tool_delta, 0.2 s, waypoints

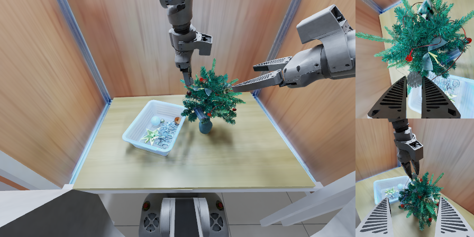R 214 228 406, -52 57 63, 69 -14 71, 119. L 48 340 591, 15 94 31, -15 33 -93, 38. Base. Head 0 45. Camera 679, -1 71 71, 100 1 0

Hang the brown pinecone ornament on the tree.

R500500500500500500500 L500500500500500500513 B500500500 E500500
